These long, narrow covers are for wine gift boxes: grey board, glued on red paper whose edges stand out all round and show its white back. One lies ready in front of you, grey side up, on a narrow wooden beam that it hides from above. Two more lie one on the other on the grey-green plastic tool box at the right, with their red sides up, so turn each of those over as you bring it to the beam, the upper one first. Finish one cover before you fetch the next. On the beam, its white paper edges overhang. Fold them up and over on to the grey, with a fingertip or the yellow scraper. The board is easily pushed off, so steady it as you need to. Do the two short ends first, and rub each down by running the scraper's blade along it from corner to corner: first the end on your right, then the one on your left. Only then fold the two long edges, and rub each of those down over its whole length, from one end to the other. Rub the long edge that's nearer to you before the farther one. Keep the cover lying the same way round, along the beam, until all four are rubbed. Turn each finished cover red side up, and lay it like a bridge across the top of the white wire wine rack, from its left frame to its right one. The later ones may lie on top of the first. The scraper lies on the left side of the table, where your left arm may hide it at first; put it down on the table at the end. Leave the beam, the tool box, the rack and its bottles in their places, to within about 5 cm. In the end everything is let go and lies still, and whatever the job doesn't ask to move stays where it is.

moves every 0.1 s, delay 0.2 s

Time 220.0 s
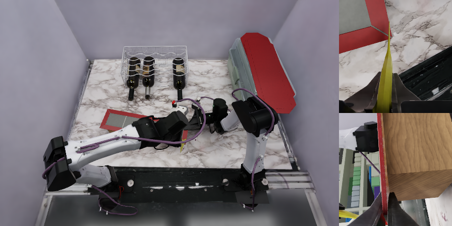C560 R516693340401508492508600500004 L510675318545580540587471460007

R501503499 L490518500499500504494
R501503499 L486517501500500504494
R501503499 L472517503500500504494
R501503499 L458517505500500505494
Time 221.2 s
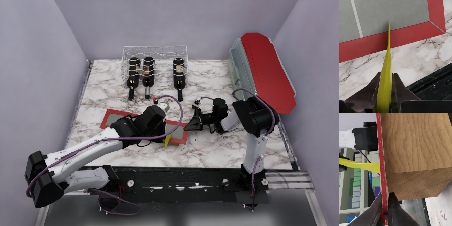C560 R516693340401508492509600500004 L490677324544579543588471462007

L453517495496503507494
L459517495495503506494
L456517494496504505494
L456517493495505505494
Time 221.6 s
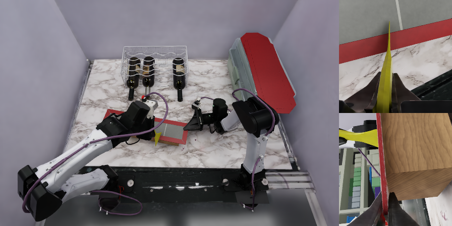C560 R516693340401508492509600500004 L478677328542579545589473464007

L462517493495504504494
L460517492495504505494
L460518492494506504494
L464517491494505504494
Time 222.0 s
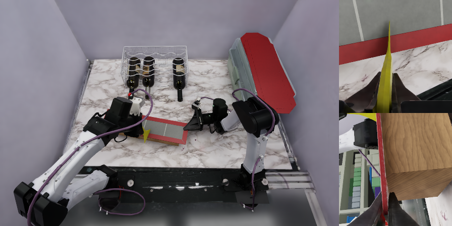C560 R516693340401508492509600500004 L467677330540579545590475465007

L461517491494505504494
L459516491495506505494
L462516490494505505494
L458516491494503506494
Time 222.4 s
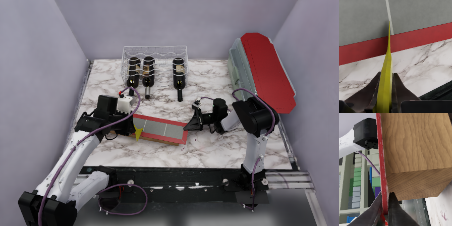C560 R516693340401508492509600499004 L456677332542579545589473464007

L458515491494502505494
L463514492494500504494
L460513492494498504494
L460513493494498504494
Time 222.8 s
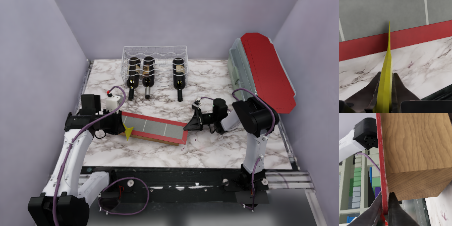C560 R516693340401508492509600499004 L444677333540579547591473468007

L462514492494497505494
L459514493494497505494
L458514494495497505494
L462514494495497505494
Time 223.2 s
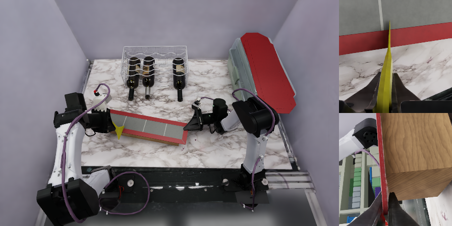C560 R516693340401508492509600499004 L434677334539579547592472472007

L460513496496496505494
L457513496496496506494
L459513496496496506494
L456513498495495506494
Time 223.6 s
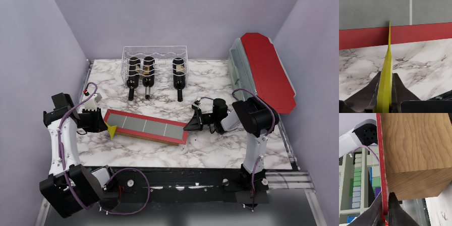C560 R516693340401508492509600499004 L424677335537579549593470479007

L454513499496496506494
L459513498496496506494
L464513498496498506494
L472513497496501506494
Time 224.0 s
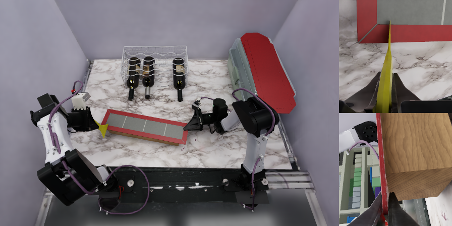C560 R516693340401508492509600499004 L413677337534579551594468486007

L473513497496502507494
L475513497497501506494
L480511497498502506494
L484510497498501505494
